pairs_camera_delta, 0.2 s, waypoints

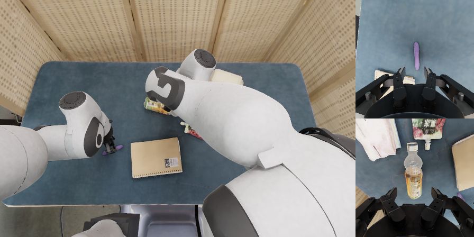R -38 -82 825, -35 26 90, -30 88 -37, 82. L -270 105 796, 3 47 88, -36 -82 45, 46. Camera 857, 2 -38 -92

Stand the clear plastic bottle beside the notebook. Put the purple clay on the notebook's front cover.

R: position x=-2 y=-2 z=+6 rotation rx=+0.2 ry=+0.8 rz=-0.2 grip=+1 | L: position x=-13 y=+5 z=-8 rotation rx=+3.9 ry=-2.8 rz=-0.4
